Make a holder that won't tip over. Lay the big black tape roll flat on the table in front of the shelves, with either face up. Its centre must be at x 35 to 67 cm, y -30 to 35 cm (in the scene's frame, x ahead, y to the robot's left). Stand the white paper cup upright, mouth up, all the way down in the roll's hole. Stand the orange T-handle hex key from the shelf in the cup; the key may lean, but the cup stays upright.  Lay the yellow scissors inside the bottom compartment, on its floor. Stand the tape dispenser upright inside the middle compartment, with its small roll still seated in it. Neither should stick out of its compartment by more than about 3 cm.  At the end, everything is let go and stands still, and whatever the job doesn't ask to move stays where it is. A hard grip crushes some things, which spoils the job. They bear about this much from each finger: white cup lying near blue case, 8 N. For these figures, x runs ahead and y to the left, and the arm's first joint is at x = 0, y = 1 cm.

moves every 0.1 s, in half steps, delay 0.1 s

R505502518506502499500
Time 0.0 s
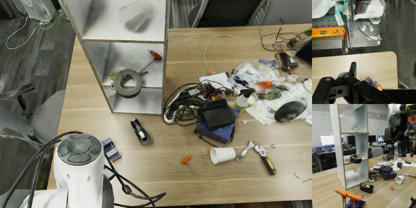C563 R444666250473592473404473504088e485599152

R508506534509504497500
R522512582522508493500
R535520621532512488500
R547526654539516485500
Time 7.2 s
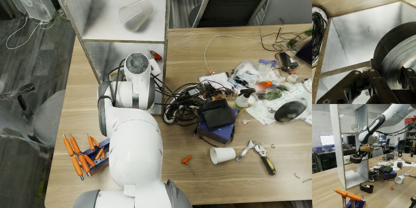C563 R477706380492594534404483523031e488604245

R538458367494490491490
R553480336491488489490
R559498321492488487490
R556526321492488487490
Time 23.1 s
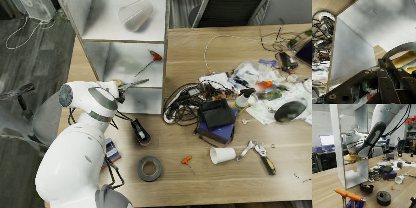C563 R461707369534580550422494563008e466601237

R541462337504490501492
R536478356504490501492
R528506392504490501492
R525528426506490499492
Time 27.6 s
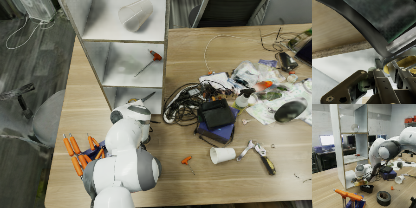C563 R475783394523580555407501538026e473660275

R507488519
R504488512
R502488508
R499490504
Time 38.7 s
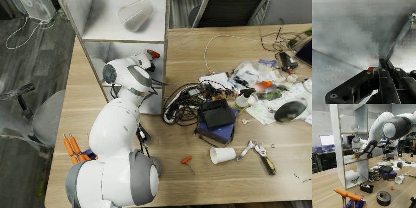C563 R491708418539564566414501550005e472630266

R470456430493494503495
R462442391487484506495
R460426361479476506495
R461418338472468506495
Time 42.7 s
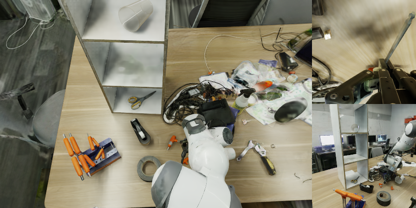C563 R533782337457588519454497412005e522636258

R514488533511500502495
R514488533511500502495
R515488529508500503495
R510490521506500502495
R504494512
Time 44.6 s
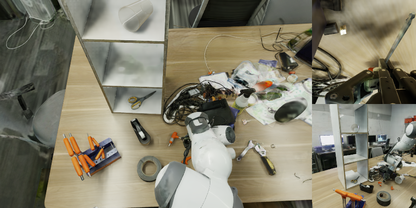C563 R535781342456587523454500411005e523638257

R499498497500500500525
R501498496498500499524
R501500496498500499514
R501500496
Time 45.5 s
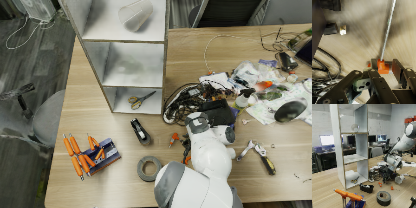C563 R535781342456587523454500411031e523638258

hold
hold
hold
hold
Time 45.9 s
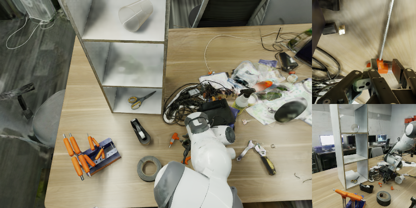C563 R535780341456587523454500411031e523637257

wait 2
R506488499
R509474497
R503448495500504500500
R496426492499506502500
R443424496499516502500
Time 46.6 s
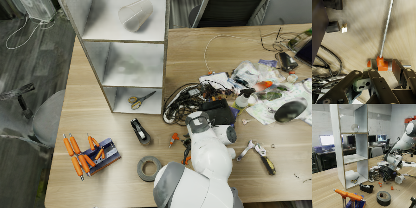C563 R536776341457587523453500412031e521633256

R395430500499526502500
R350440506500534500500
R327450508498540496500
R321452506498544496540
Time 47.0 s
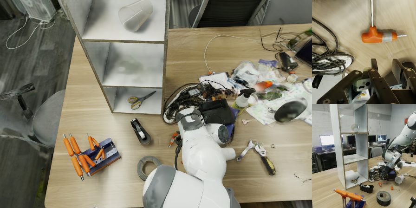C563 R517766344458586531441500420031e514623254

R326448505498546496540
R337444507501548498540
R346440511502552501540
R382448511502544501536
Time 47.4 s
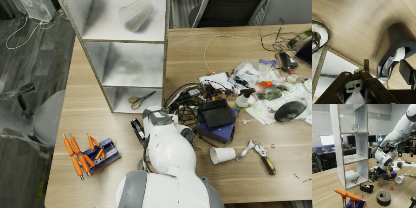C563 R488759346467585540423499437063e504616253

R416458511502534501526
R462476511503520499516
R495488511504510498507
R512494515504504498500
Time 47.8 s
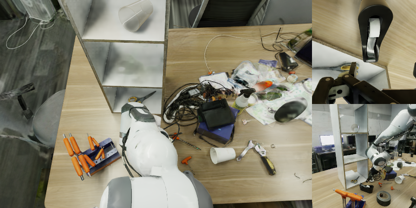C563 R476754345472586543415498448089e499614253

R516494520
R513494520
R510494521
R508494520
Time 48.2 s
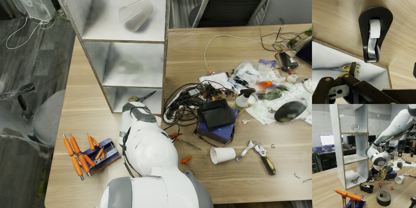C563 R477754346472585544414499448089e499614253

R504498515
R502504508
R498508503
R497508501
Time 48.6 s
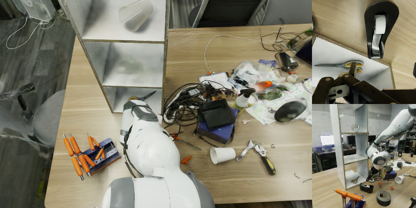C563 R478753347473585545414500449089e500614253

R497506501
hold
hold
hold
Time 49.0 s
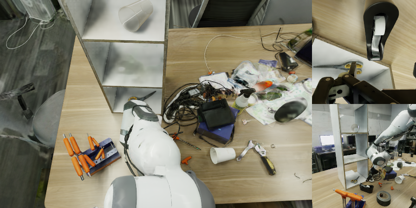C563 R478754348473585545414500449089e501615254

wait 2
R500506500
R499516502
R494540508503500502500
R493564514
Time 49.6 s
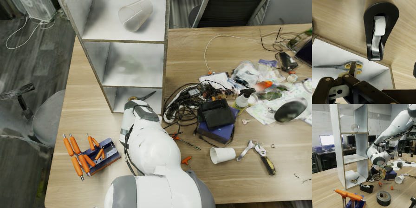C563 R478755347472585546414500449089e501617255

R493586522505498503500
R494600527506498502500
R491600528508498503500e451562556
R492594526506498502500e442558551
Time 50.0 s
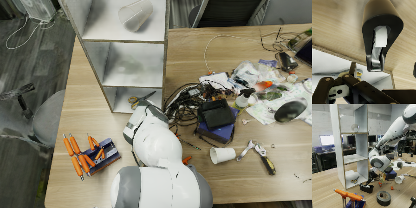C563 R477767348471583547414499449089e500624260

R493576522
R494562520
R496542517
R502530516e453516517
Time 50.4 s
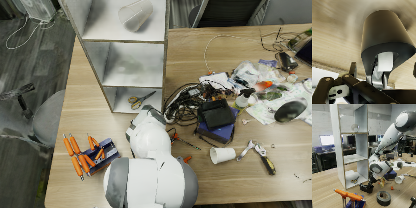C563 R476778349470583547414499448089e495631266

R503518514e457506510
R501508510
R494500508
R494496508
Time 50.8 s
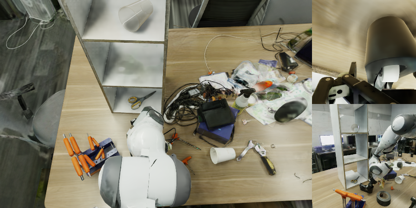C563 R476781350471583548415501447089e492633267

R498496506501502503460
R498496506501502503460
R498498503501502503460
R496496502499502502460
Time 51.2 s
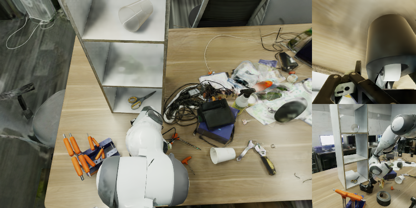C563 R476781351471582549415500448065e491633267

R496496499499500502460
R499496497499500502460
R499498497500500500460
R499498497500498500460
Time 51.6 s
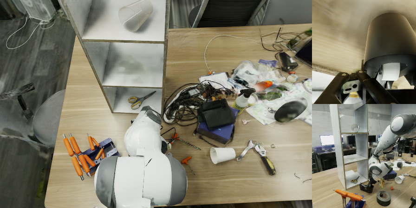C563 R476780351471582549414500448059e490633268

R498498496
R498498496
R498498496
R498498496
R498498496
R498498496
R498498496
R498498496
R498498496
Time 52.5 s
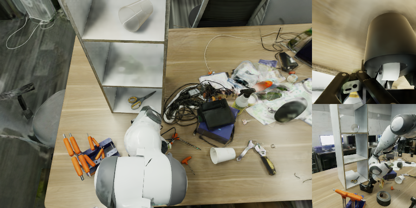C563 R476780351471582549415500448059e490632267

hold
hold
hold
hold
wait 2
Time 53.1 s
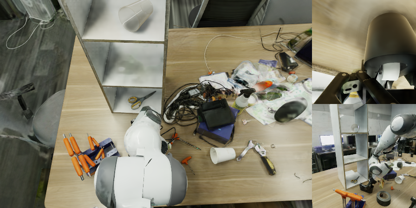C563 R476780351470582548415500447059e490632267

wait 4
R500488500
R501476498
R507446497500504500490
R514416500500506500490e485436464
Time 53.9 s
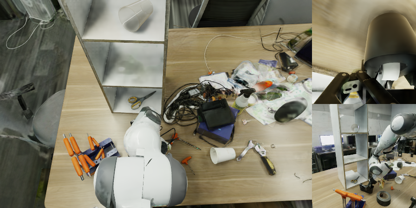C563 R475780349470582548415499448059e489630266

R534382513501512498490e488416449
R551358521502518497490
R563346528502524497490
R568342528502526497490
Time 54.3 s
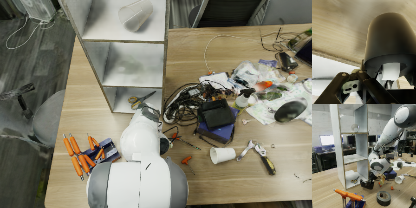C563 R480764352473582550411498454059e489620260

R569344526502526497490
R568346524501526498490
R564348516501528498490
R558346507502530497490
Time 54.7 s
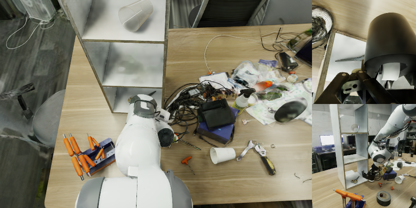C563 R488743356479583552406498465059e488609250

R551344495502530497490
R545342487502530497490
R539340473502532497490
R531338463505532496490
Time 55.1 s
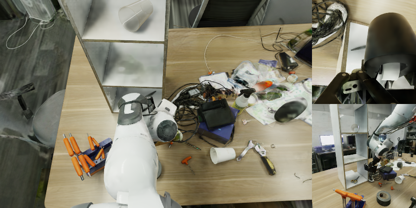C563 R495723354487583554402498479059e485599237

R518344466505532496490
R509356472507532497490
R505390484507524497490
R497404505508524498490
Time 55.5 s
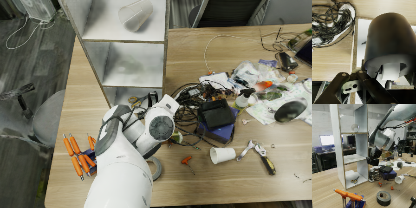C563 R496705348495584554400499493059e482592222

R493414524508524498490
R495430533509518497490
R483438558509518497490
R471444579508520498490
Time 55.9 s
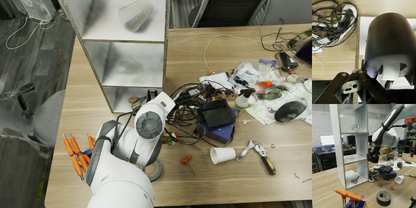C563 R493698348501584554400500503059e481590216

R457454613508522498490
R444464643508524498490
R438478670508522498490
R435490685508522498490
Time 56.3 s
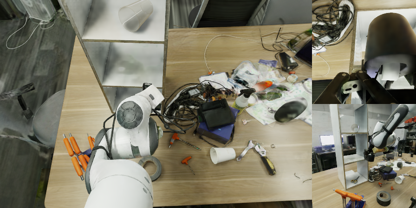C563 R484695357508584554401499515059e480592222

R435498692507522497490
R435500697508522496490
R446500690509518494490
R458500686509514494490
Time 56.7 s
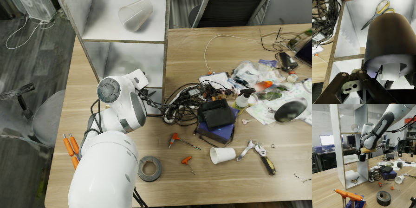C563 R474698376513585552404498527059e476599236

R484500672509508494490
R504502661509504494490
R514502641508502496490
R515504625507500497490
